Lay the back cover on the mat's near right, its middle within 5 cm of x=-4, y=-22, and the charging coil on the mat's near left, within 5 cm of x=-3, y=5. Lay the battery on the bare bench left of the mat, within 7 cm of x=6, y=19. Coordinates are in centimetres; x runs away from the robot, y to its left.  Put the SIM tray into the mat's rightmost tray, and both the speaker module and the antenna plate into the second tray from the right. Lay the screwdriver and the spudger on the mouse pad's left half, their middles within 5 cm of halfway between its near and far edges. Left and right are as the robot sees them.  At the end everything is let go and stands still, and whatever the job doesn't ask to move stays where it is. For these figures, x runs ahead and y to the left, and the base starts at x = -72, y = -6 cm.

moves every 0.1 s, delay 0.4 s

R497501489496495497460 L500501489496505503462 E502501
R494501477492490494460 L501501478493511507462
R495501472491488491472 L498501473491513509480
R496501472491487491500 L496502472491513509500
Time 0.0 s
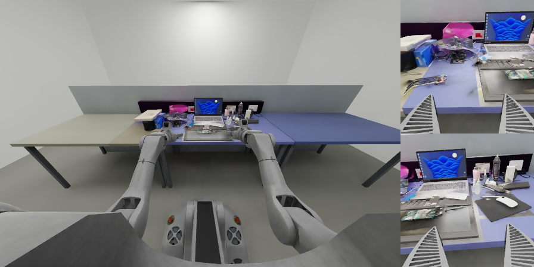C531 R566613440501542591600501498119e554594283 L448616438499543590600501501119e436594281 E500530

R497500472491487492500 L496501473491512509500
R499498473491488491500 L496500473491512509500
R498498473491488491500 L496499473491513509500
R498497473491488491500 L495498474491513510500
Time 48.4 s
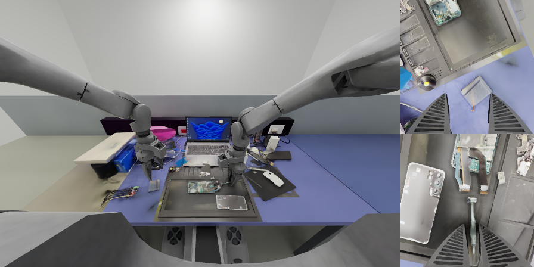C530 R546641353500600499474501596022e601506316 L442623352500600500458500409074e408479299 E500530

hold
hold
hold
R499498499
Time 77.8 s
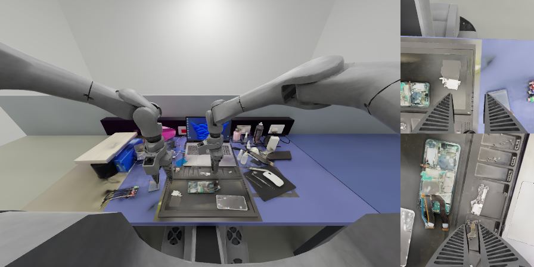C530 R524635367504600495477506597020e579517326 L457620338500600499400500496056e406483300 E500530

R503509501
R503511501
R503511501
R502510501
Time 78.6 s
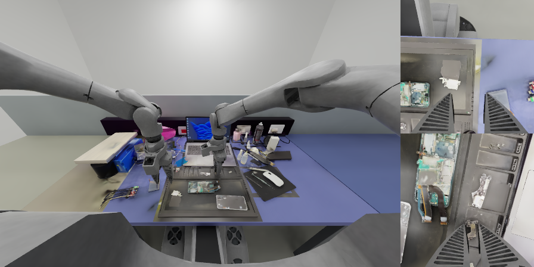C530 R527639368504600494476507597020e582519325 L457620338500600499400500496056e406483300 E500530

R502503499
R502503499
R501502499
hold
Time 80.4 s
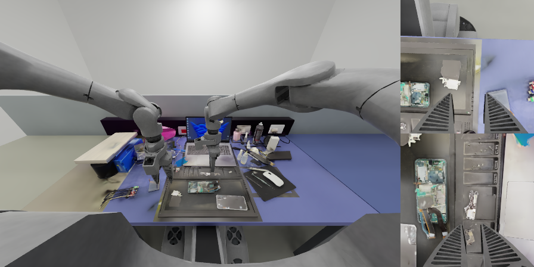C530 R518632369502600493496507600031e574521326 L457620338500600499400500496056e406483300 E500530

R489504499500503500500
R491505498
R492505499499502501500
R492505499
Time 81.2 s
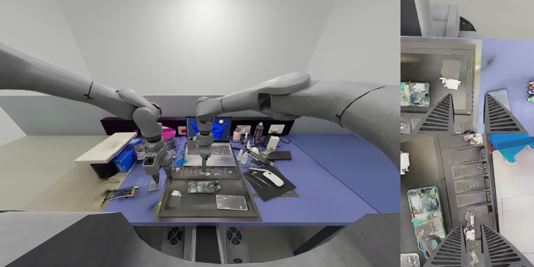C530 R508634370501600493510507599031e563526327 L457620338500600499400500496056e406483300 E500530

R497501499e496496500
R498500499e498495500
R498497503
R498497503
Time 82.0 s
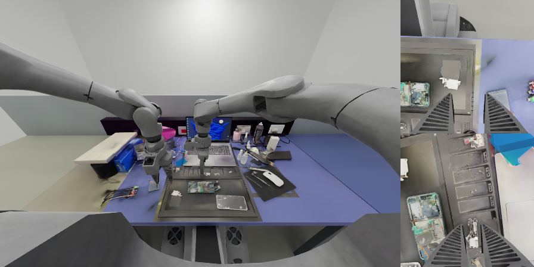C530 R505636369500600492512508599031e561528326 L457620338500600499400500496056e406483300 E500530

hold
hold
R501505499500499500500
R501510499500498500500
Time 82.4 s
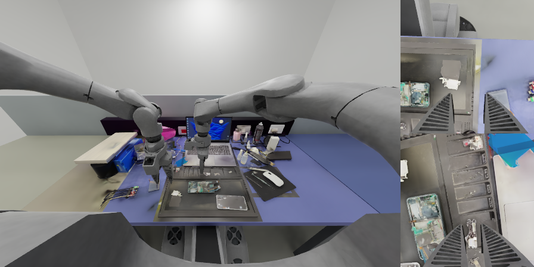C530 R505636369500600493512507599031e561527326 L457620338500600499400500496056e406483300 E500530

R501511498
R501512498499498500500
R501509499
R501507498
R501505498
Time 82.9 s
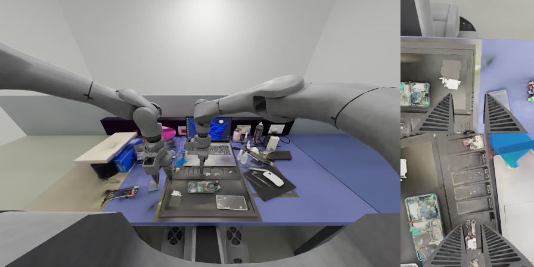C530 R505637369500600493511507599031e561528326 L457620338500600499400500496056e406483300 E500530

R501505498
R501504498
R501503499
R501502500
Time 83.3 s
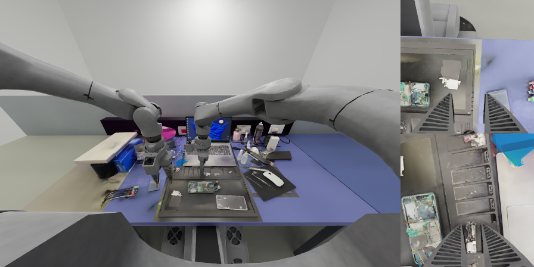C530 R505640370500600492510508599031e560529326 L457620338500600499400500496056e406483300 E500530

R501503501
R501503501
R501502501
hold
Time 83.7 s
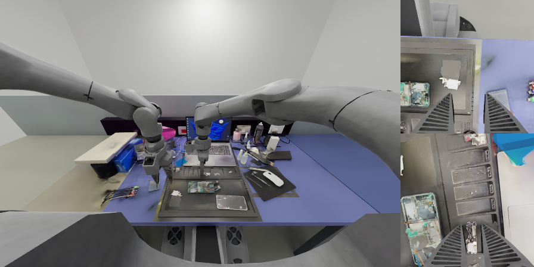C530 R505640369500600492510508599031e560530326 L457620338500600499400500496056e406483300 E500530

hold
R500502499
R500502499
hold
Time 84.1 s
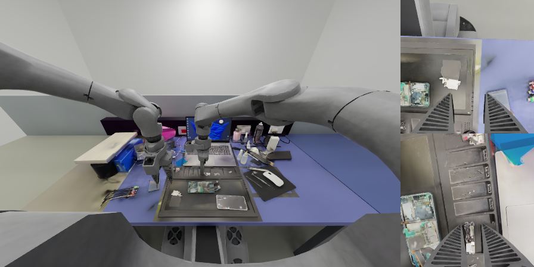C530 R505640370500600493510507599031e560530326 L457620338500600499400500496056e406483300 E500530

hold
R500501499500500500484
R500501499500500500484
R501500501501500500492
R501499502
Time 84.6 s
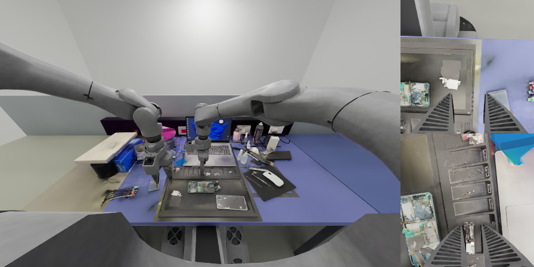C530 R505641370500600492510508599031e560530326 L457620338500600499400500496056e406483300 E500530

Re498496500
R501500502e497496500
R501495502
R501491502
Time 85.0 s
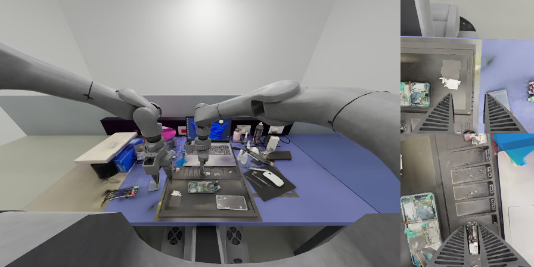C530 R505641369500600492509508599018e560530326 L457620338500600499400500496056e406483300 E500530

R501483502
R500476501
R500481502
R499490502
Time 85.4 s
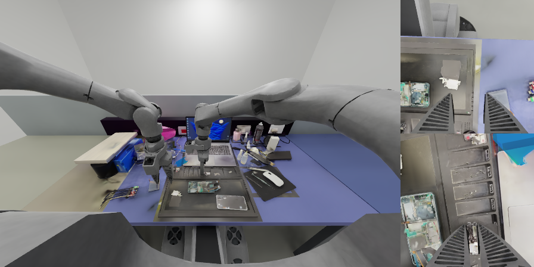C530 R505640370500600492509508599018e560529326 L457620338500600499400500496056e406483300 E500530

R500496500
R500497500
R499497501
R499497501
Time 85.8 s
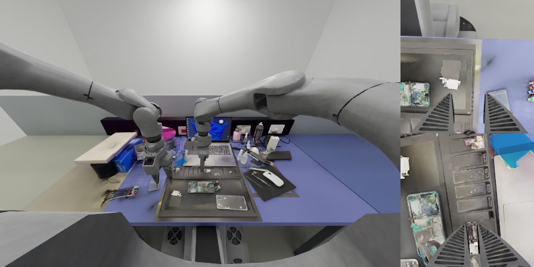C530 R505635370500600493509507599018e561525327 L457620338500600499400500496056e406483300 E500530

hold
hold
hold
hold
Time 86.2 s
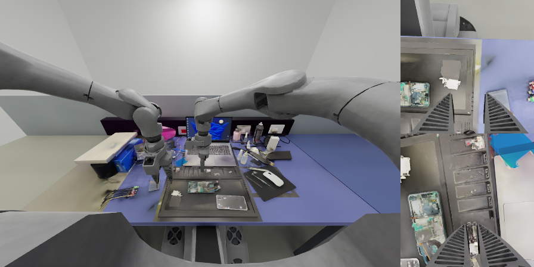C530 R505634370500600493509507599018e561525327 L457620338500600499400500496056e406483300 E500530

R514500504500497500500
R527500508500494500500
R534502512500493500500
R530503510500494500500
R525504508500495500500
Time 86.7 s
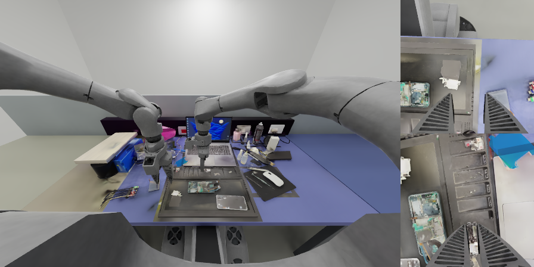C530 R506634370500600493509507599018e562524327 L457620338500600499400500496056e406483300 E500530

R520504506500496500500
R516503505500496500500
R510502503
R506505502
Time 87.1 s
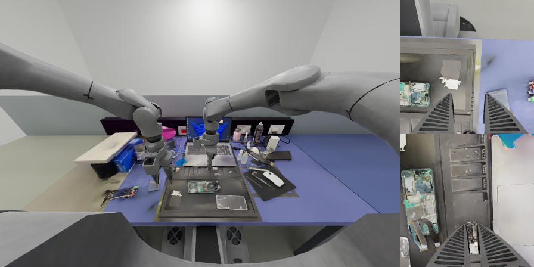C530 R517635373500600492501508600018e570522327 L457620338500600499400500496056e406483300 E500530

R505508501
R505509501
R505510501500499500500
R505510501
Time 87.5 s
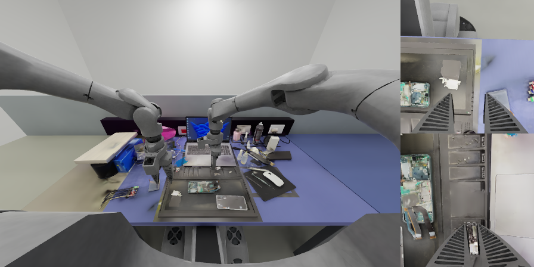C530 R522636375500600492497508600017e574521326 L457620338500600499400500496056e406483300 E500530

R505510501500498500500
R504509501
R503506500500499499509
R502504500500500499511
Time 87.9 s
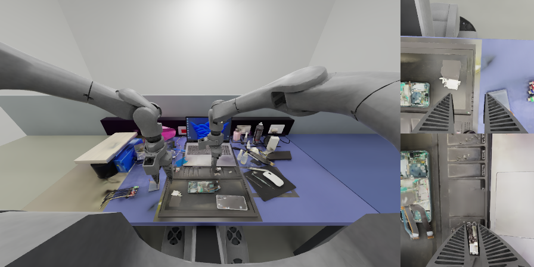C530 R523638375500600492496508600017e574522326 L457620338500600499400500496056e406483300 E500530

R502503500500500500507
R503503499
R502503499
R501502499
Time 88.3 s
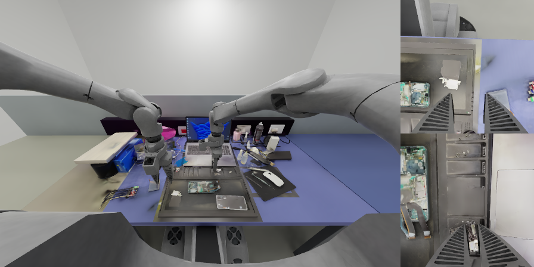C530 R523639376500600493495507600021e575524326 L457620338500600499400500496056e406483300 E500530

hold
hold
hold
hold
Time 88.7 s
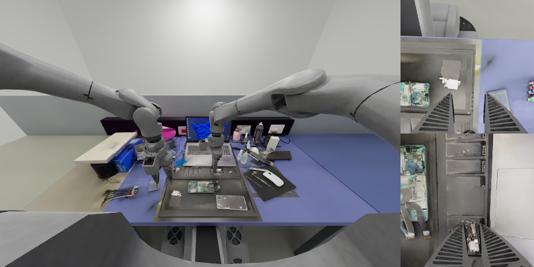C530 R524640376500600493495507600025e575523326 L457620338500600499400500496056e406483300 E500530

R500487500
R500474500
R501456502503500500500
R501446502505501500500
R504451503506501500500
R508461504505501500500
R506478502e513489496
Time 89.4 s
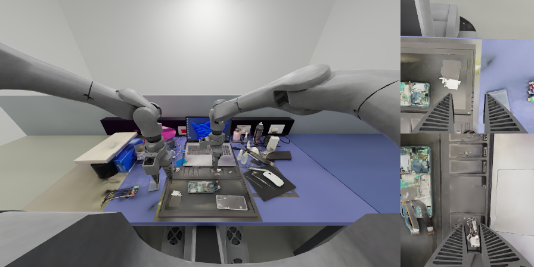C530 R524635375501600493494507600025e576520326 L457620338500600499400500496056e406483300 E500530

R501489503e507498498
R501497500
hold
hold
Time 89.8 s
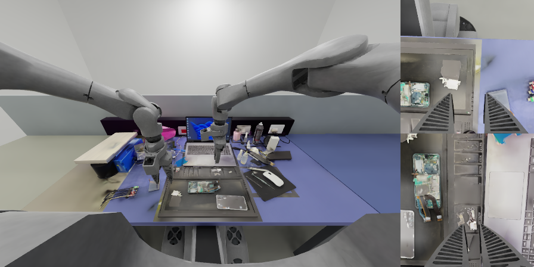C530 R526619375501600499495501600025e581509324 L457620338500600499400500496056e406483300 E500530

hold
hold
hold
hold
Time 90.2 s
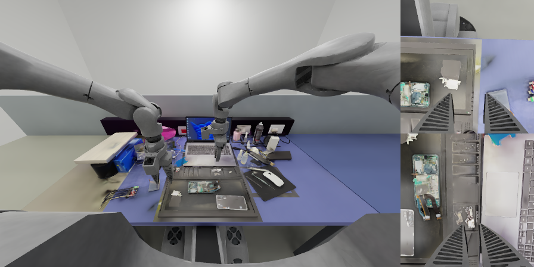C530 R527618376501600500495500600025e583509324 L457620338500600499400500496056e406483300 E500530

hold
hold
hold
hold
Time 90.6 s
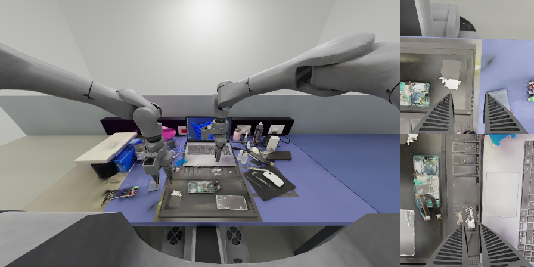C530 R526617376501600499495501600025e583509324 L457620338500600499400500496056e406483300 E500530

hold
hold
hold
hold
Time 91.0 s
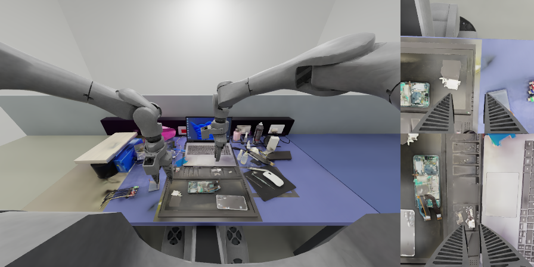C530 R526617376501600499495501600025e583509324 L457620338500600499400500496056e406483300 E500530

hold
hold
hold
hold
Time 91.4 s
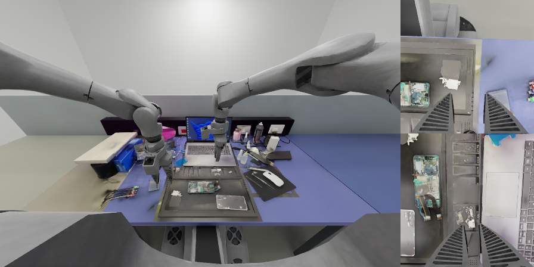C530 R526617376501600499495501600025e583509324 L457620338500600499400500496056e406483300 E500530

done
